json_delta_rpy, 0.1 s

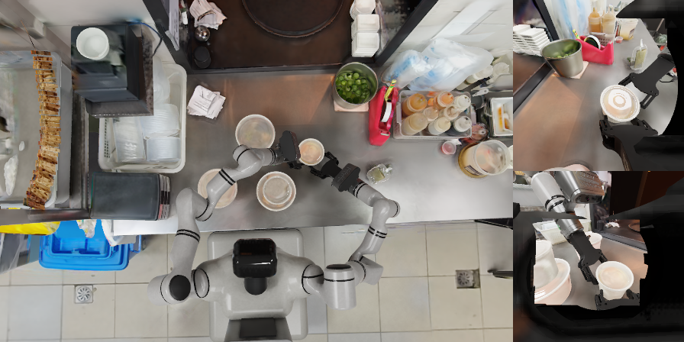R 374 -246 45, 56 55 -62, 71 -71 1, 62. L 397 -173 51, 11 -58 -80, -98 -19 0, 62. Camera 201 -3 1537, 10 -1 -100, -4 -100 1

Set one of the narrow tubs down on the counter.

{"right": {"position": {"x": -1.5, "y": -4.7, "z": 1.9}}, "left": {"position": {"x": 0.5, "y": 4.6, "z": 1.9}, "rotation": {"roll": -0.1, "pitch": 0.1, "yaw": 0.1}}}
